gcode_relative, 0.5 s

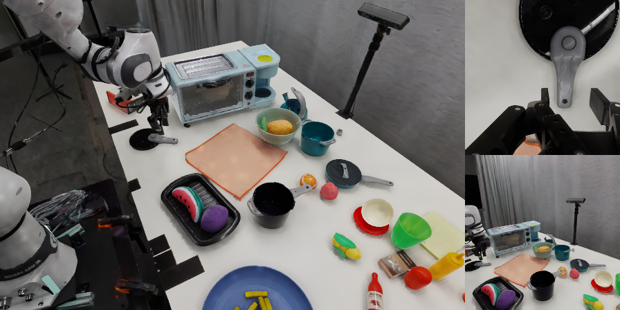R 417 331 70, 0 -1 -100, 59 81 -1, 48. Camera 285 -463 690, 33 63 -71, 88 -47 0

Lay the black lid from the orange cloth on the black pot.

G91 G1 X2.4 Y-2.0 Z-46.3 A0.0 B0.0 C0.0 S48.0
